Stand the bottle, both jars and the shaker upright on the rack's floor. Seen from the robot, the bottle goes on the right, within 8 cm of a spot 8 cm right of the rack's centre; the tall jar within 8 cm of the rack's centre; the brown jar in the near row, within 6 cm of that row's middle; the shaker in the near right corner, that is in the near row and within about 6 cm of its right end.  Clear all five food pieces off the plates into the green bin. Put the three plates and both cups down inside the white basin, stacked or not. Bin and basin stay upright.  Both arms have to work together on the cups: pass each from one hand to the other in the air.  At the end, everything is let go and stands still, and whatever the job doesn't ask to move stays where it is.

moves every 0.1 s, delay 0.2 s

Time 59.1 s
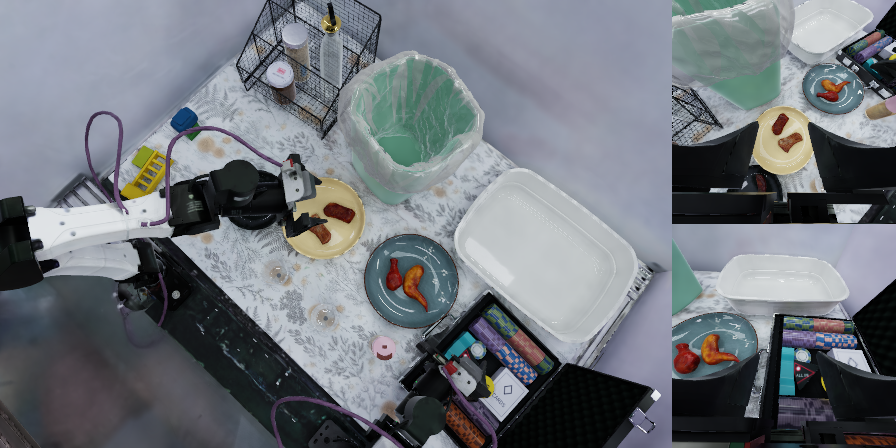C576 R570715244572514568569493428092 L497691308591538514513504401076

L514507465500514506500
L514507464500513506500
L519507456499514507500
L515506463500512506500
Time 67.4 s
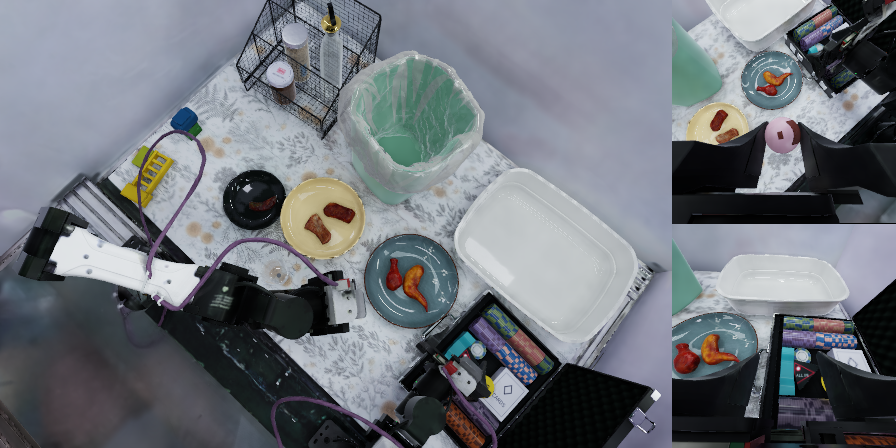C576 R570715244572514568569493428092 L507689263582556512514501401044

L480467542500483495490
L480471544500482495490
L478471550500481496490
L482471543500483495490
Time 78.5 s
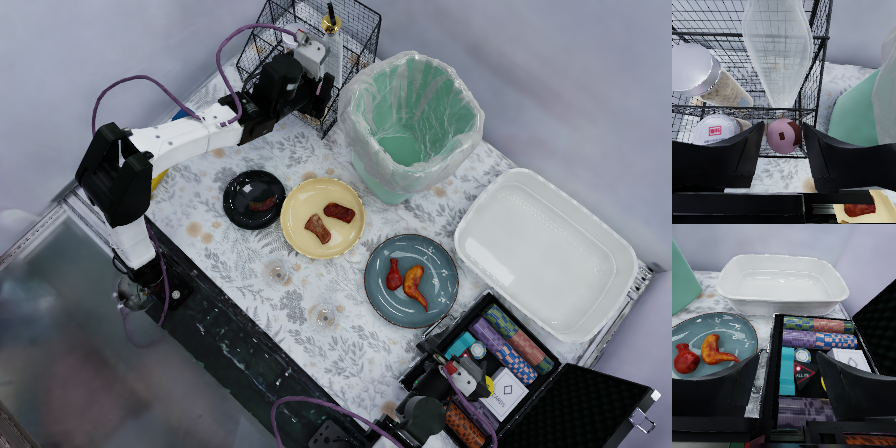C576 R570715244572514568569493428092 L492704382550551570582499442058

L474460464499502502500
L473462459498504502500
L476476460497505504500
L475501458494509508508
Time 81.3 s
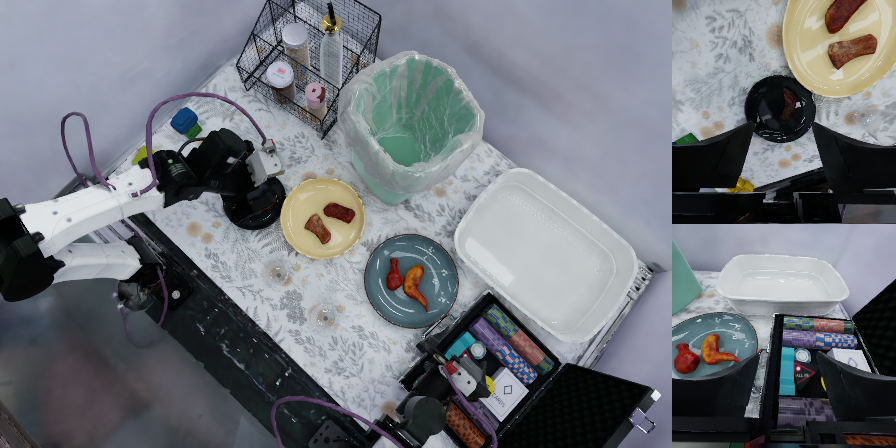C576 R570715244572514568569493428092 L455718323546587519536501407089

L500514491497504502500
L500511491497504502500
L500508493498503501500
L499507493498503501500
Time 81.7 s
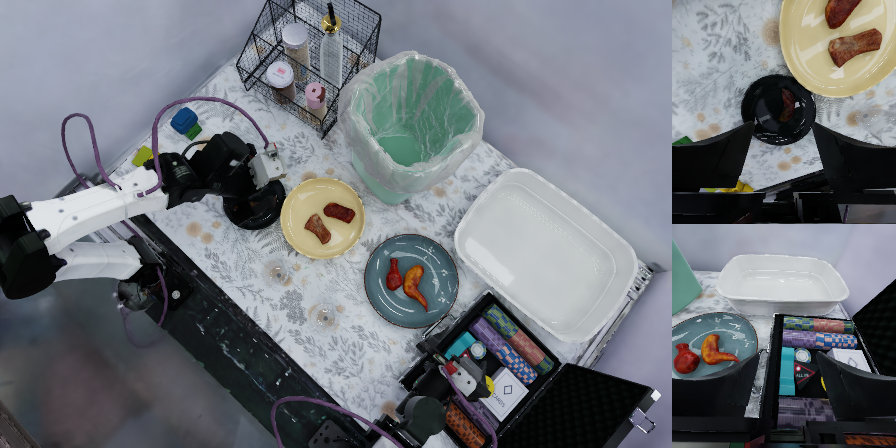C576 R570715244572514568569493428092 L456721323546587518535501406089

L499507492497503502500
L499507492497503502500
L499506493497503502500
L498505494498502501500
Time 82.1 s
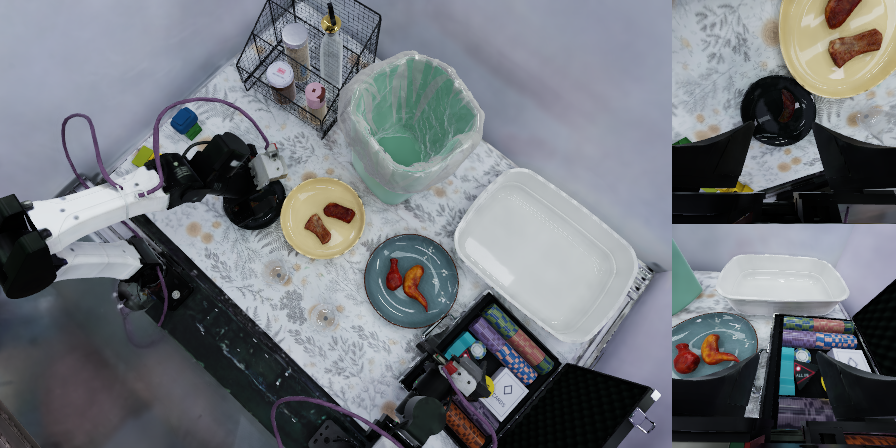C576 R570715244572514568569493428092 L456721322546587518534501406089

L497504496
L497502497
hold
L500498500
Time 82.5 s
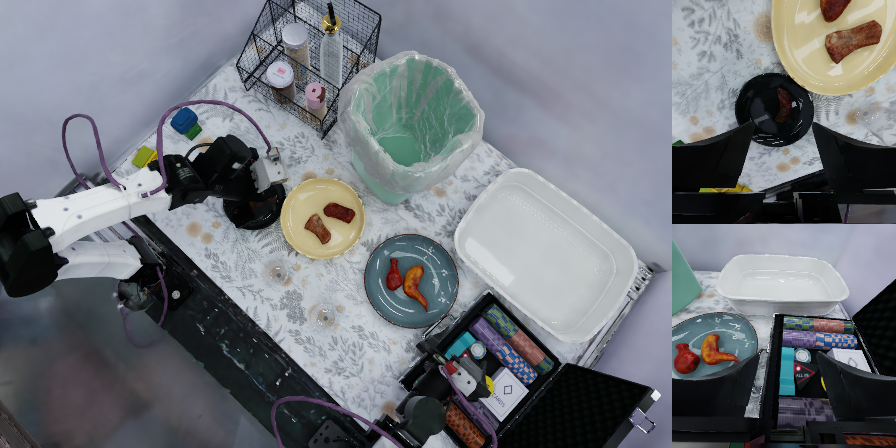C576 R570715244572514568569493428092 L456723321545588515533499406089

L500498500
L500498501
L500498500
L500498500
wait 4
L505510501500500500466
L510523501500500500466
L512530502500500500475
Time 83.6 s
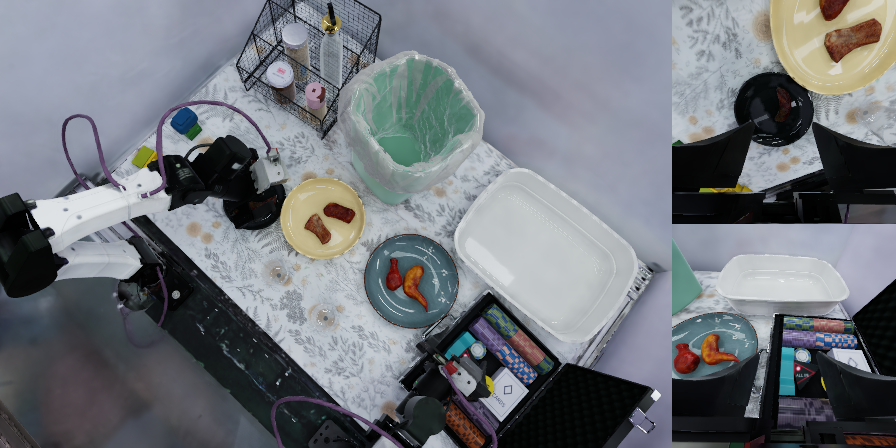C576 R570715244572514568569493428092 L456723321546588515532499405080

L512535504
L510527507
L510519509502497498500
L508513508502497497500
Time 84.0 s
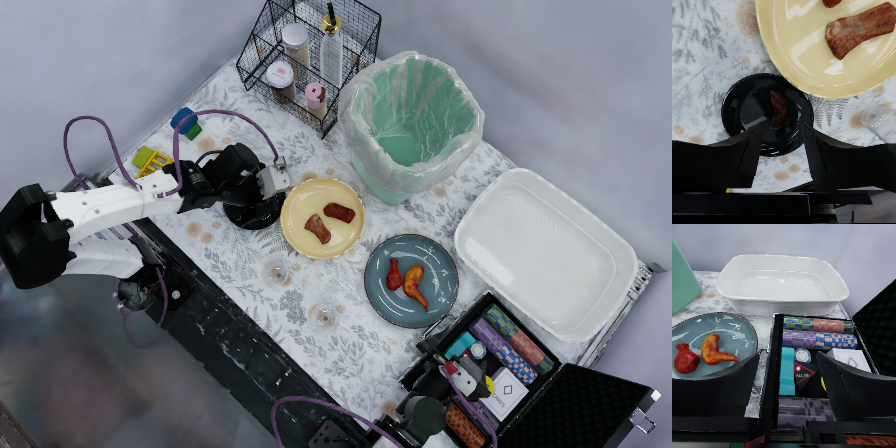C576 R570715244572514568569493428092 L457731320544589512530498405055

L506511507502497498500
L504509505501497499500
L503507505
L502507504
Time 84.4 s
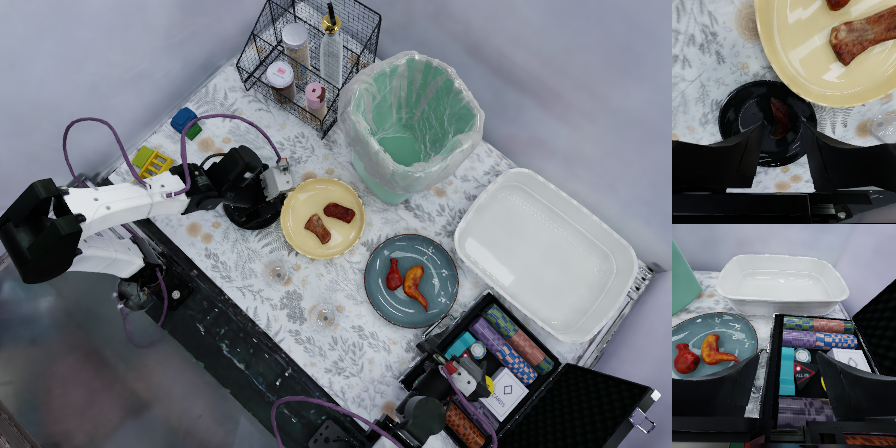C576 R570715244572514568569493428092 L459733321546588514530499405055

L501507503
L501507503
L500506503
L500504502500498501460
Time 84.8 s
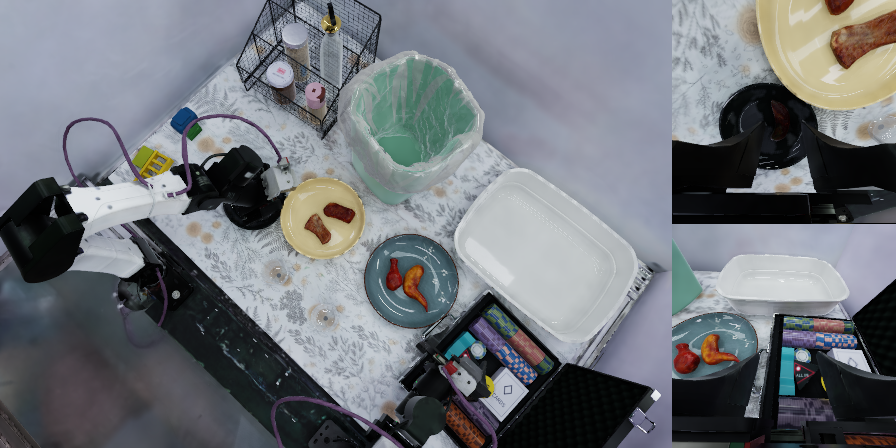C576 R570715244572514568569493428092 L460734321547587514531499405055

L500501502500499500460
L500500501500499500461
L500500500500500500484
L499500500500500500487
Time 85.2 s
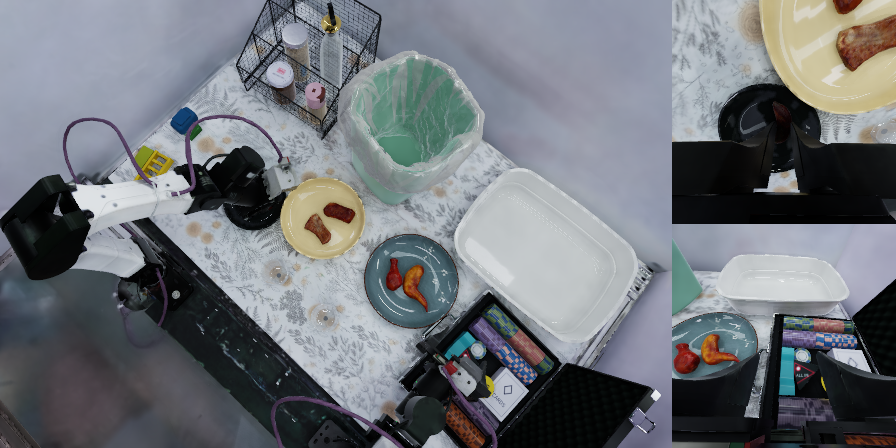C576 R570715244572514568569493428092 L460735322546588515532499405019

L499500500500500500488
L499500500500500500488
L499500500500500500488
L499489500
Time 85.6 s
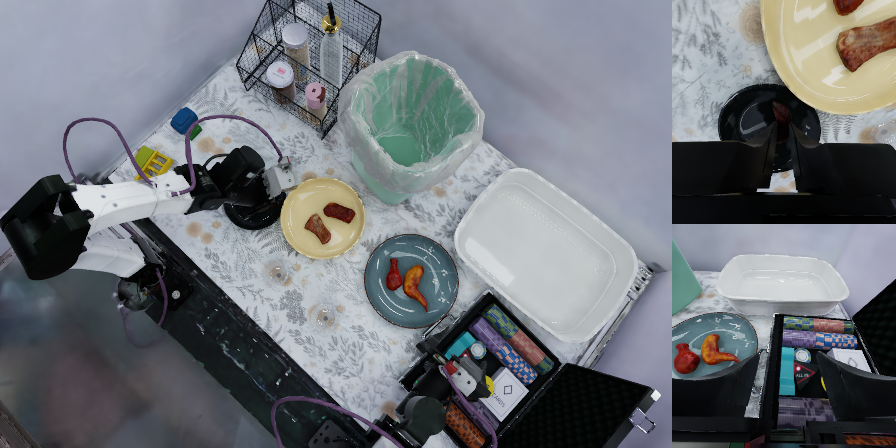C576 R570715244572514568569493428092 L460735322546587515533499405017

L499478500
L500460506503500495490
L501441514507499490490
L505429524512499482490
L505428529514499478490
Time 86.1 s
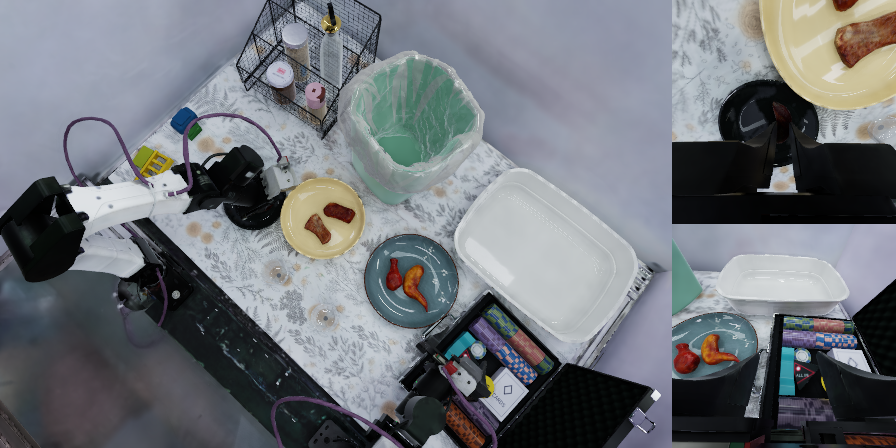C576 R570715244572514568569493428092 L459730322547587516533500406017

L506431530514500477490
L511432529514501477490
L525425529515502477490
L537417530516502476490
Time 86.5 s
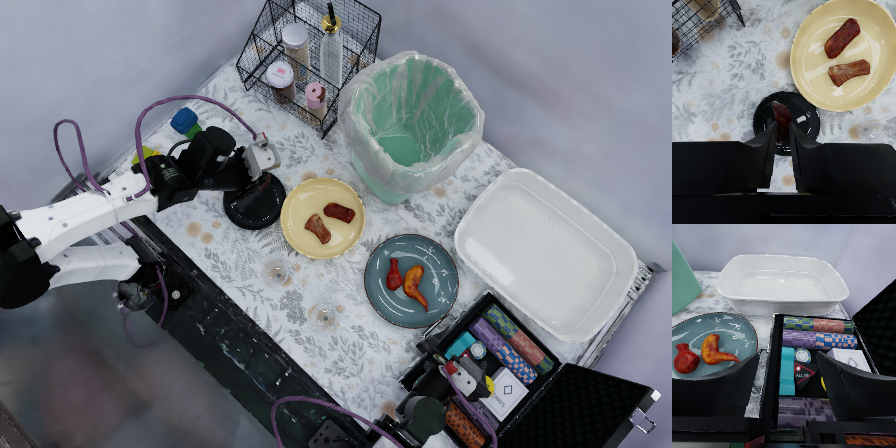C576 R570715244572514568569493428092 L459713330561574528539504408017

L533432522514503481490
L540435518511502485490
L545440513507501489490
L558436511505501491490
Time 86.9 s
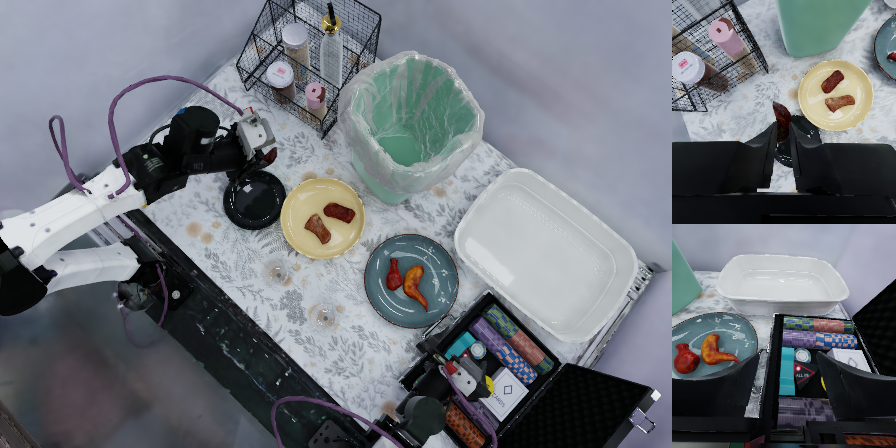C576 R570715244572514568569493428092 L466696337572559536539509408017

L562435509503500493490
L558440507501498496490
L555446507500497499490
L553449506500497500490
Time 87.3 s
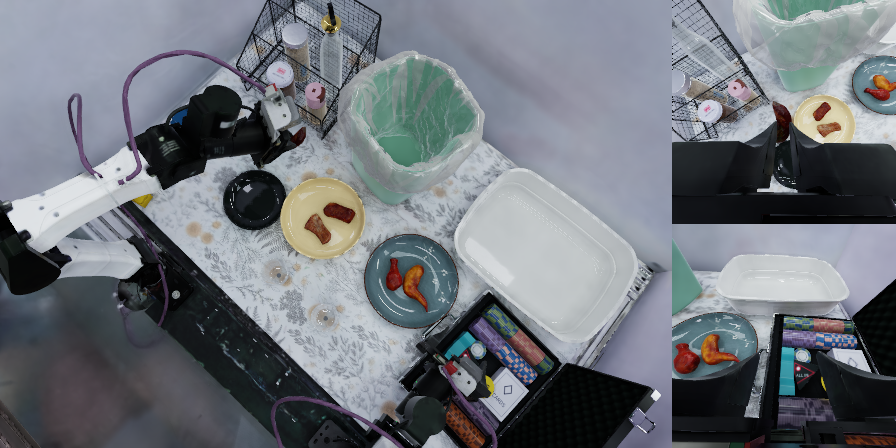C576 R570715244572514568569493428092 L486678340578552536536510407017

L552451505499497500490
L546462505499497501490
L540473505499497501490
L535483505499497502490
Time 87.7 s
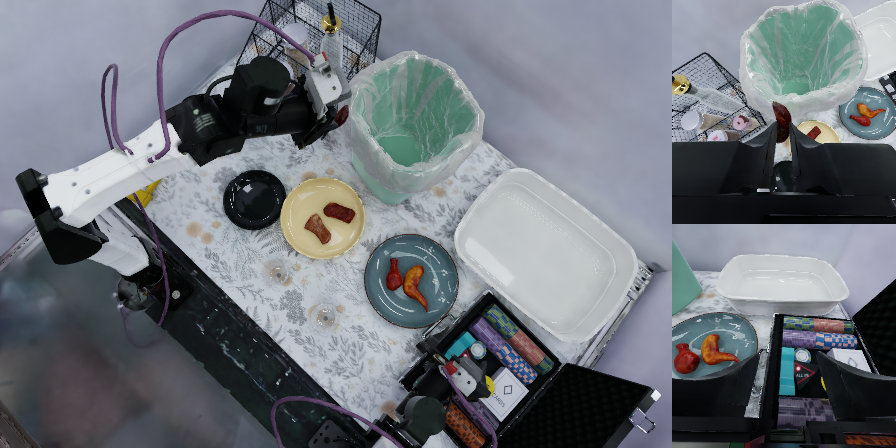C576 R570715244572514568569493428092 L506663342579550537537510408017

L523490504499497502490
L525496506499497502490
L527501507
L536501510
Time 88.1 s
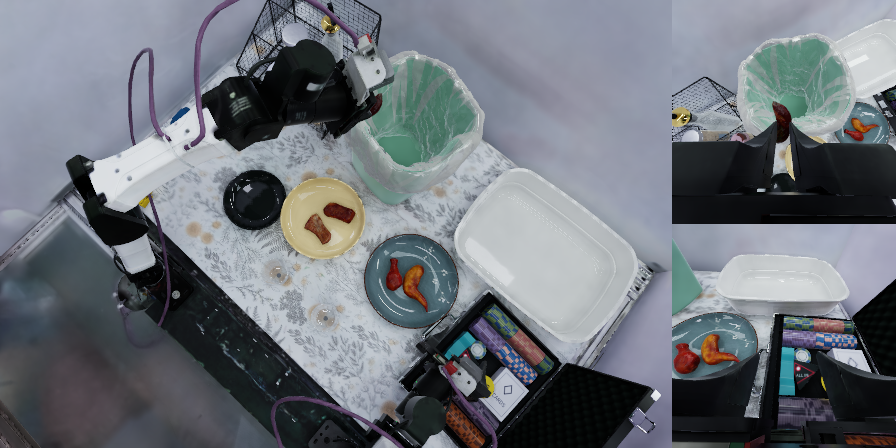C576 R570715244572514568569493428092 L517661344577552537537510408017

L526502506
L522511505
L519516506
L519509507501499497490
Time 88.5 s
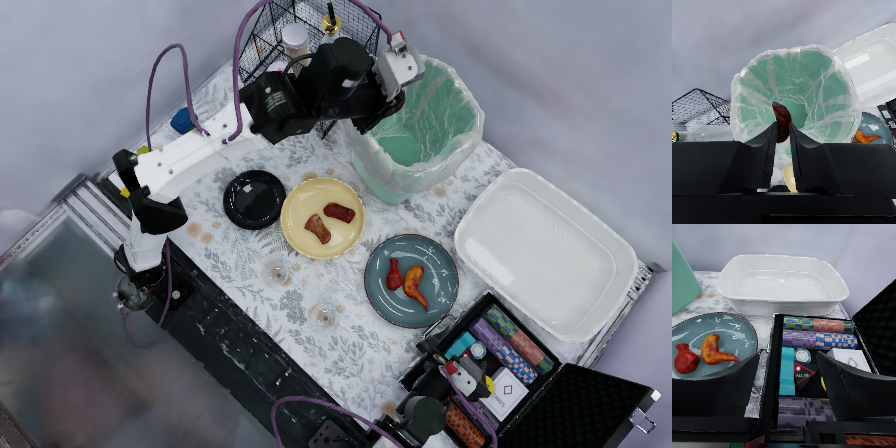C576 R570715244572514568569493428092 L527666347576554537538509408017

L522512509502500496490
L521511509502500495490
L521510509503500494490
L517507507503500495490
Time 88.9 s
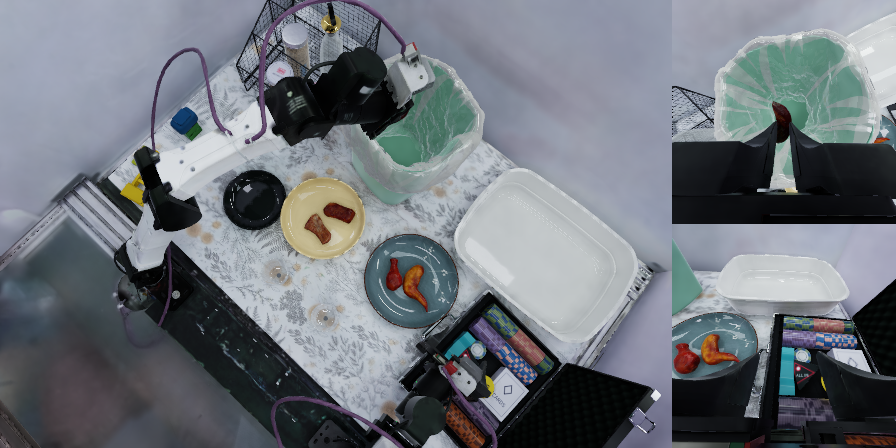C576 R570715244572514568569493428092 L532673349575556537538509408017

L515507506502500496490
L515504505502500496490
L514502505503500495490
L513501505503499496490
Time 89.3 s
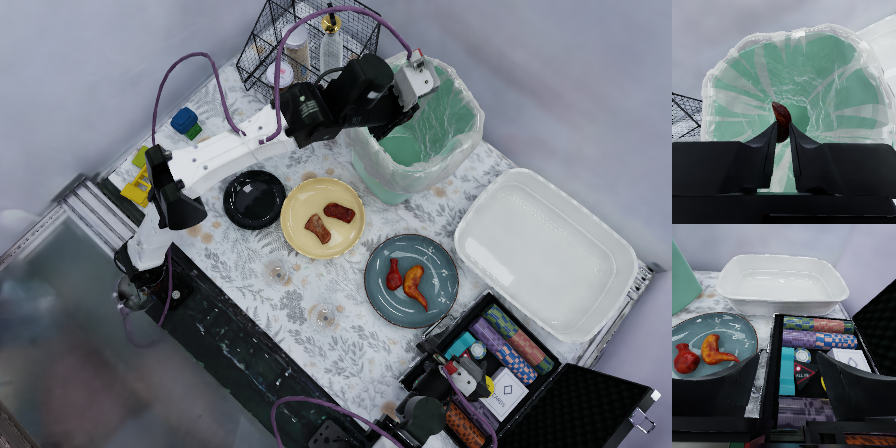C576 R570715244572514568569493428092 L535679351575555537538509408017

L512500504502500496490
L512499504502500496490
L511498504502500496490
L511495504503500495490
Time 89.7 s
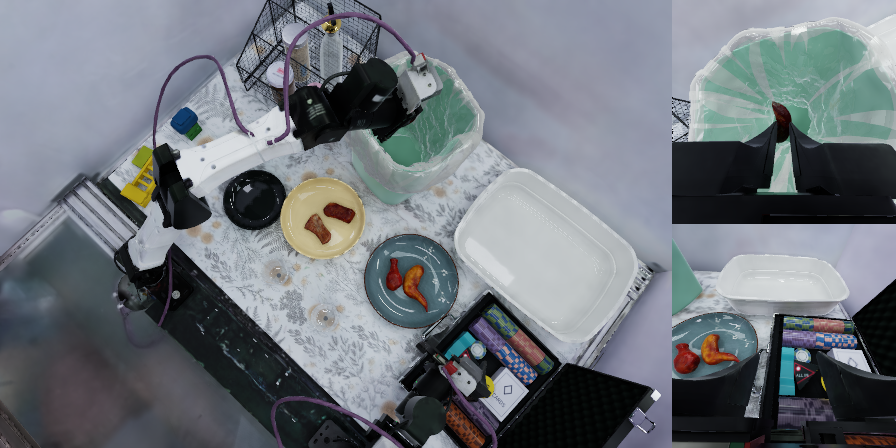C576 R570715244572514568569493428092 L537683352575556537538509408017

L510492504503500495490
L509491503503500495490
L507492502502500496490
L506493502502500497490
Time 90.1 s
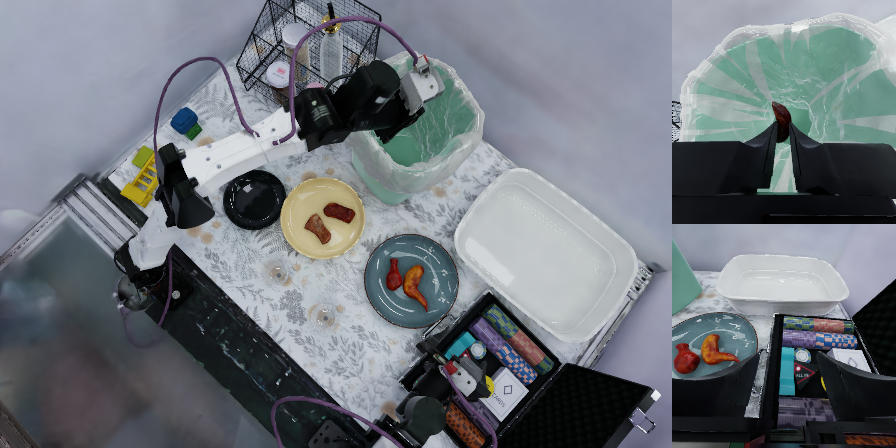C576 R570715244572514568569493428092 L538684352575555537538509408017

L506493501502500497490
L505493502502499497490
L505492501502500497490
L504491501502500497490
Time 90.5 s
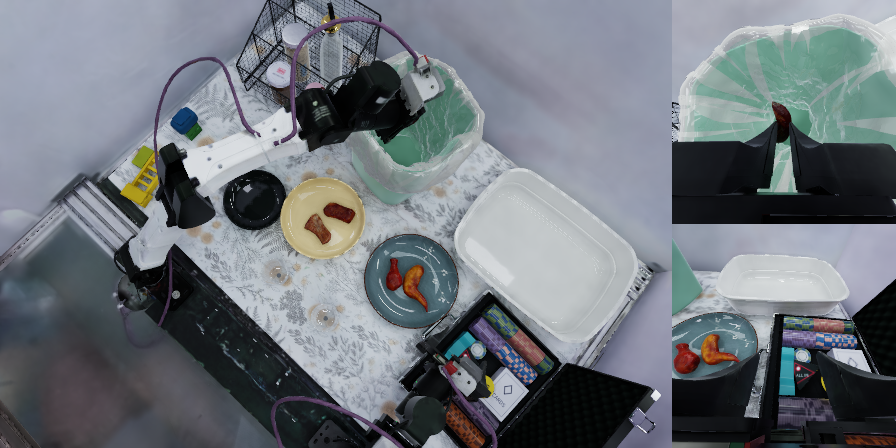C576 R570715244572514568569493428092 L539685353575554537538509408017

L503492500
L502493501
L501494500
L500495500
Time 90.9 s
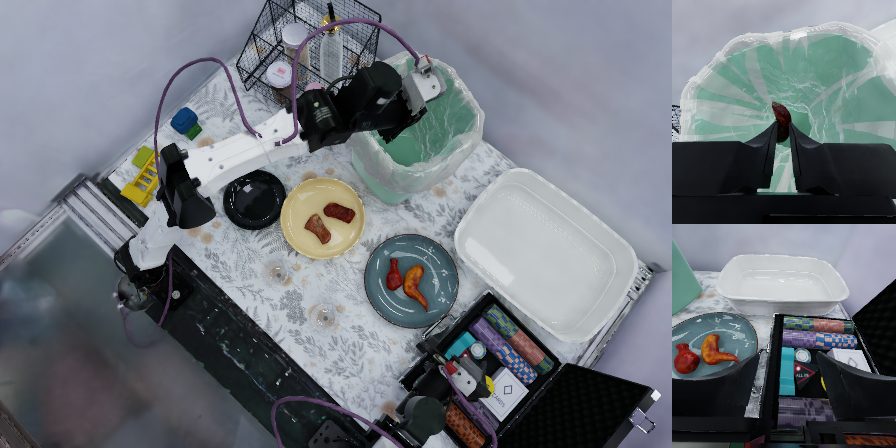C576 R570715244572514568569493428092 L540684353576552538539510408017

hold
hold
hold
L499501500500500500526
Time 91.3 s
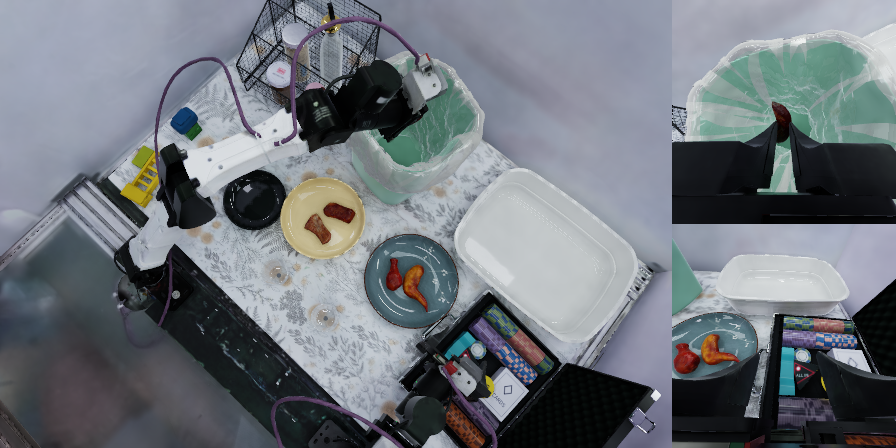C576 R570715244572514568569493428092 L540682353577551538539510408017

L499501500500500500526
L493490497500500500523
L487480494
L477464489
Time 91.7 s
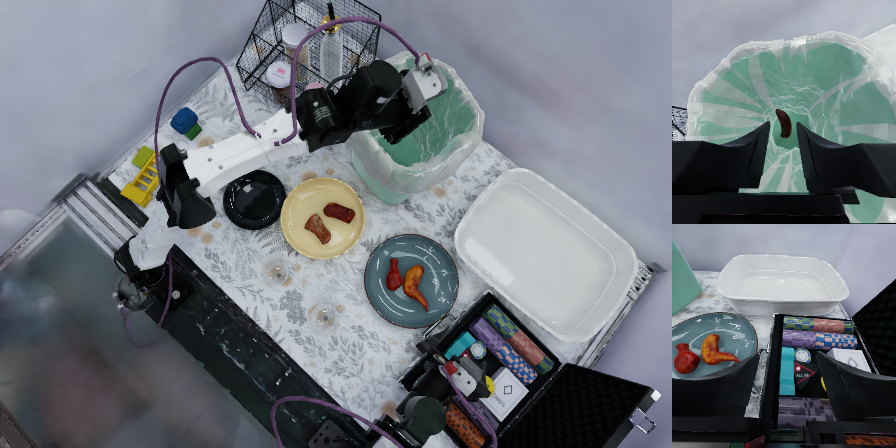C576 R570715244572514568569493428092 L540682353577551538539510408041

L468447485
L454434477500504501512
L460436480500504499512
L452440476500507501509
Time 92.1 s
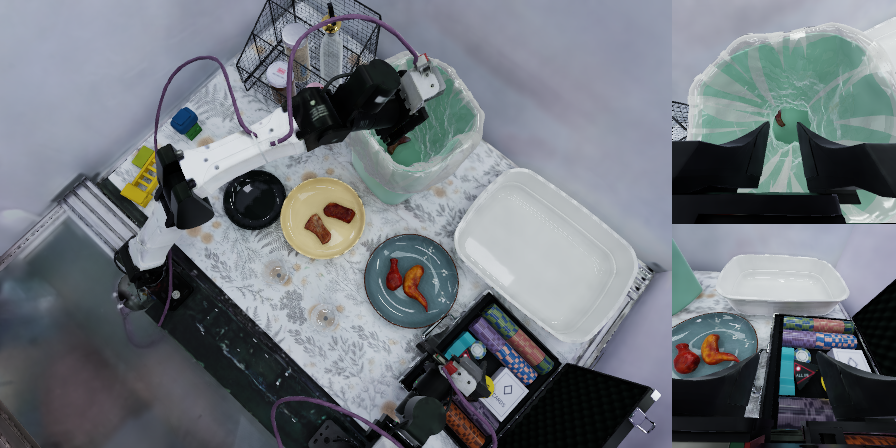C576 R570715244572514568569493428092 L536678351576554537538510408045

L450459476499511504521
L447477474498515509520
L444485474497516510515
L453491481497513509500
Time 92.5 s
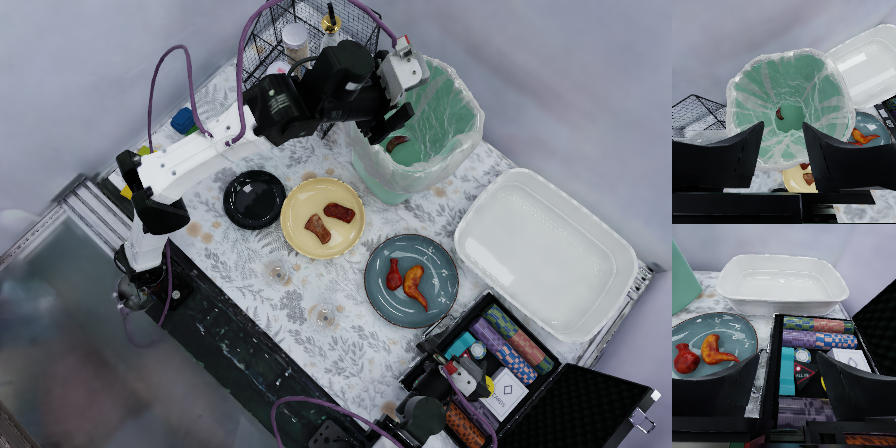C576 R570715244572514568569493428092 L526661343579552532532510406073

L454502480497514509515
L454511476497516509515
L449518472496518511511
L458509478497514507500
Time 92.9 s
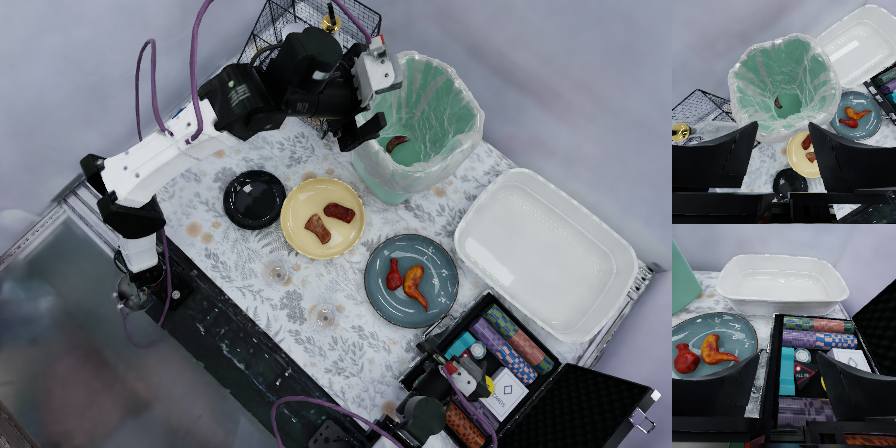C576 R570715244572514568569493428092 L515660338579557522520511403088

L464512480498513505500
L469523480498512504500
L468536479497513505500
L476526486498510502500
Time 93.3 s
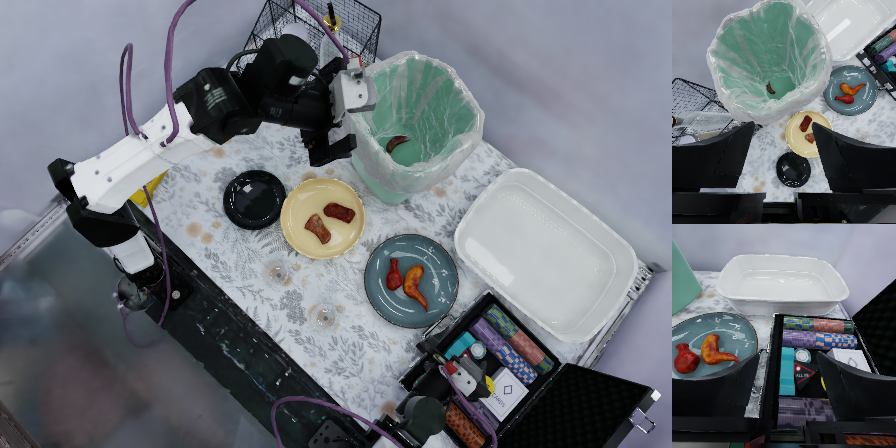C576 R570715244572514568569493428092 L505665332576564512508509401088

L481522489500510500500
L483521489501510498500
L480529486500511499500
L482523488500509499500
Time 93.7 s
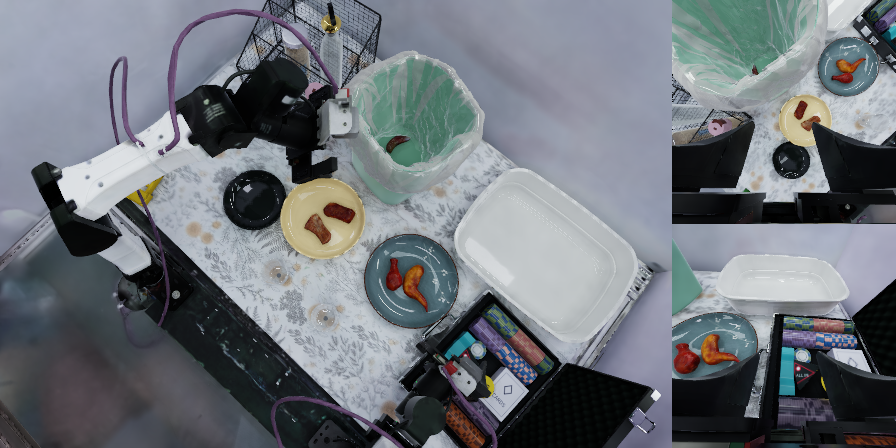C576 R570715244572514568569493428092 L499677328573568505500507400088

L484523490500509498500
L484524489500509498500
L480531486499510499500
L483524489499509499500
